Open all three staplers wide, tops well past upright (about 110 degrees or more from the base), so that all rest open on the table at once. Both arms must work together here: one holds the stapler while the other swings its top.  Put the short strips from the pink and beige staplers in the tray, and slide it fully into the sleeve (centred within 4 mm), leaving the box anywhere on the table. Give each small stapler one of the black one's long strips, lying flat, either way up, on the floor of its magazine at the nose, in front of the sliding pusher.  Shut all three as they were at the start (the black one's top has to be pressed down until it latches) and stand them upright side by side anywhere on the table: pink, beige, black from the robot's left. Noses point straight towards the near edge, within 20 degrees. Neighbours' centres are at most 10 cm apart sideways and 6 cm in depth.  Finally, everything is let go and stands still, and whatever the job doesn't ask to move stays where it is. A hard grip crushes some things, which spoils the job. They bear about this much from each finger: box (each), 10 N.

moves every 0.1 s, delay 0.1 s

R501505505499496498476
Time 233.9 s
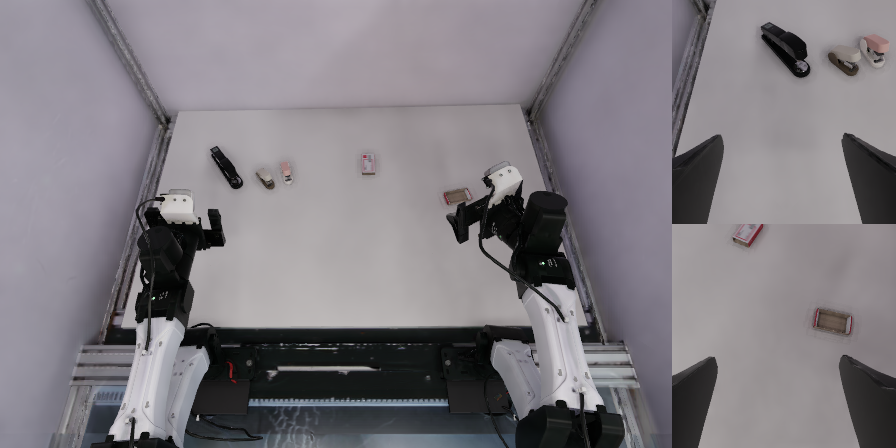C561 R563685363461535586590493543086 L416688362497521598599511501086

R503510509497492495476
R504516516496485492483
R502518521496478490500
R500512523498473488500
R498507524500470488500
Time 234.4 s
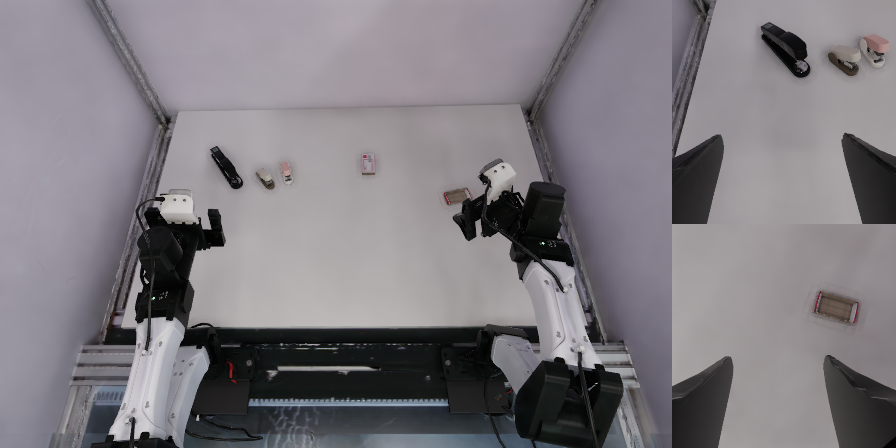C561 R567695367457547577585494552062 L416688362497521598599511501086

R497504523502469487500
R497507522501468488500
R497512520500468488500
R496514519498468489500
R497515518498469489500
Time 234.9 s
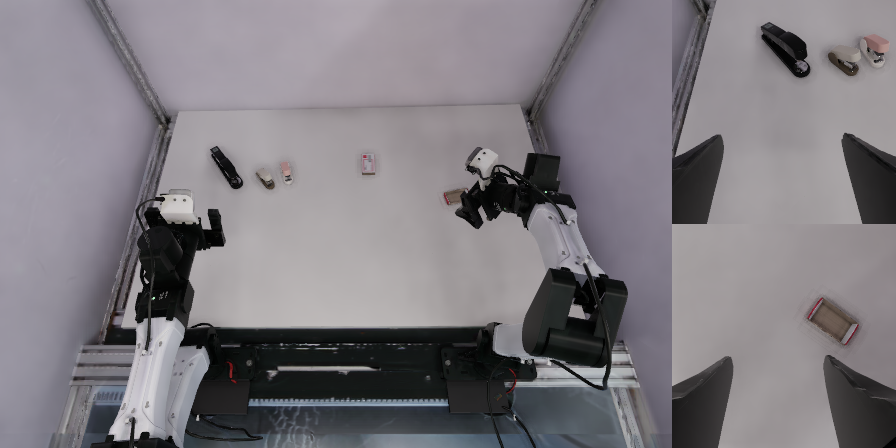C561 R569704379443561554561487578062 L416688362497521598599511501086

R496515517497469490500
R497515515496470490500
R496516514495470490500
R496518513494470490500
R498520512493470489500
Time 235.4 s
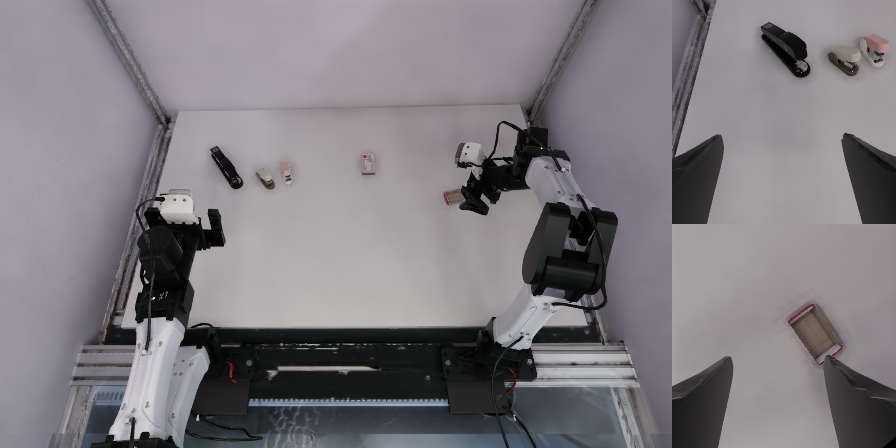C561 R571712389438572531531486594062 L416688362497521598599511501086

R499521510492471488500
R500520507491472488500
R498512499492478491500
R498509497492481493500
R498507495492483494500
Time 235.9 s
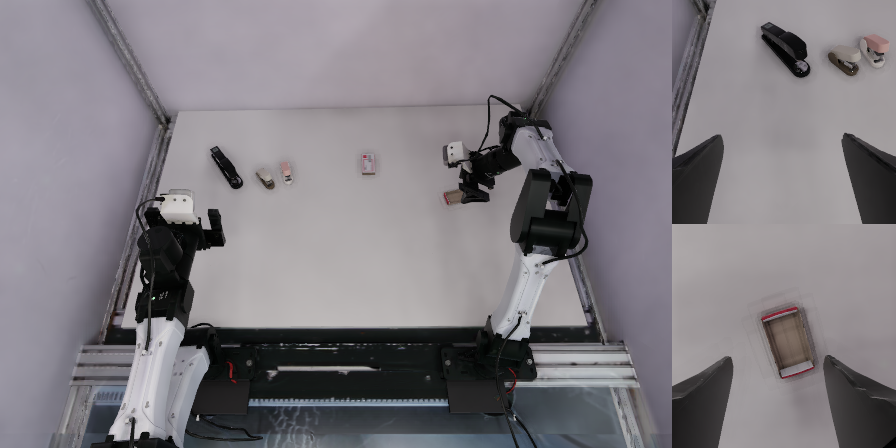C561 R573720397442581511504489599062 L416688362497521598599511501086

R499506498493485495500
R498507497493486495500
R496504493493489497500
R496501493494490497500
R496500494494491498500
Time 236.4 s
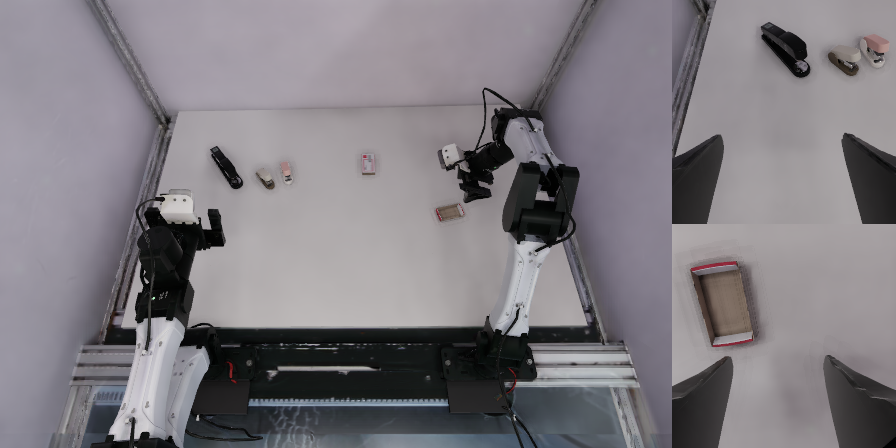C561 R574724400448585499489494599062 L416688362497521598599511501086

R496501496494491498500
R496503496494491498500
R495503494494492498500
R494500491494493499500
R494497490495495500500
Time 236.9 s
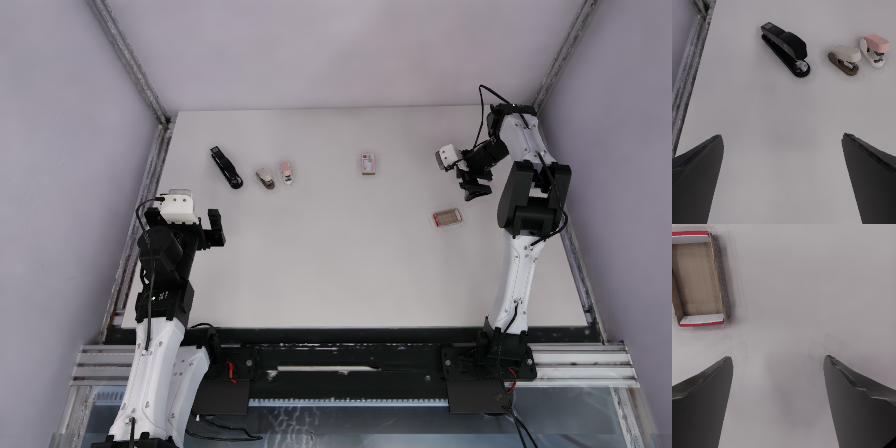C561 R575727402451587494481497598062 L416688362497521598599511501086

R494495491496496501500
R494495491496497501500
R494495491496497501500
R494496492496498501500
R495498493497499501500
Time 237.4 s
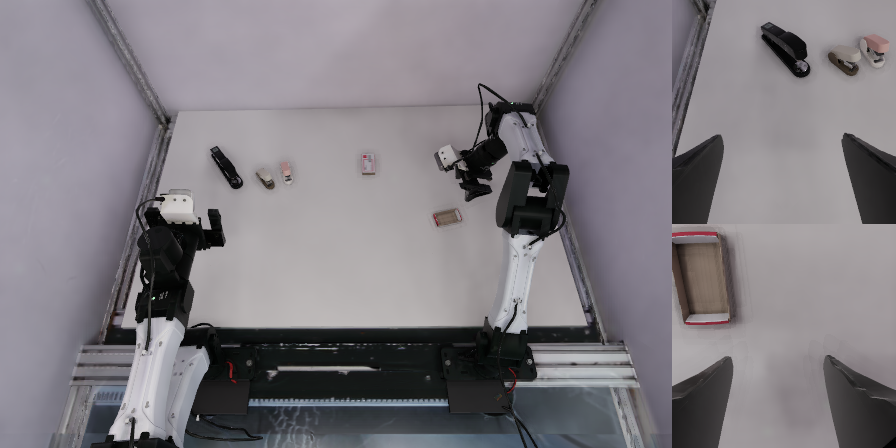C561 R574725400452587491479498598062 L416688362497521598599511501086

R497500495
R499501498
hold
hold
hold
